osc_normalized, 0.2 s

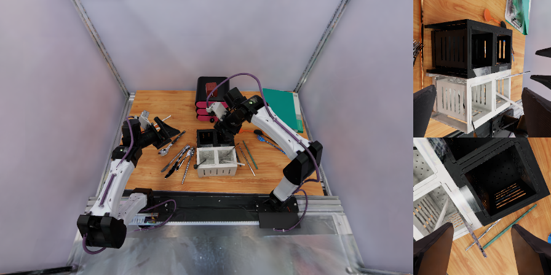R 276 -76 219, 19 41 -89, 89 -45 -1, 57. L 259 175 235, 69 -59 -42, 0 -58 81, 84. Camera -183 6 943, 52 2 -86, 0 -100 -2

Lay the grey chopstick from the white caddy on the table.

[-0.034, -0.029, -0.022, -0.149, -0.026, 0.178, -0.28, 0.000, 0.000, 0.000, 0.000, 0.000, 0.000, -1.00]
